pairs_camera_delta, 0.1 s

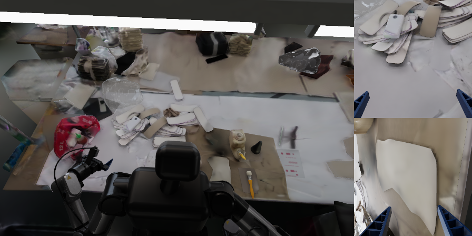R 295 481 1246, 2 -33 94, -2 95 33, 56. L -437 232 1170, 34 -30 89, 91 37 -22, 101. Camera 1362, 1 -56 -83

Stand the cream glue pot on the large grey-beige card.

R: position x=+0 y=-35 z=+10 rotation rx=+1.7 ry=+0.2 rz=-11.9 grip=+41
